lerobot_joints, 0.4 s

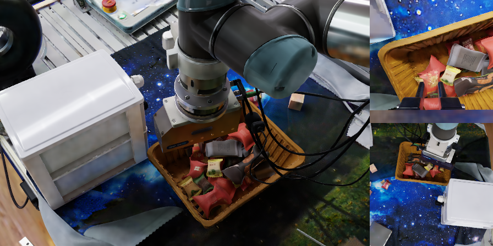R joints 1 -97 114 -108 -91 23, 420 119 97, 1 -1 -100, -39 -92 1, 19. Camera 123 411 724, 46 -40 -79, -65 -76 1
{"j1.pos": 0.7, "j2.pos": -96.7, "j3.pos": 113.9, "j4.pos": -107.8, "j5.pos": -90.7, "j6.pos": 23.4, "grip.pos": 18}

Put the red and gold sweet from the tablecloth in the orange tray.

{"j1.pos": 3.2, "j2.pos": -93.5, "j3.pos": 119.1, "j4.pos": -116.1, "j5.pos": -90.6, "j6.pos": 21.5, "grip.pos": 11}
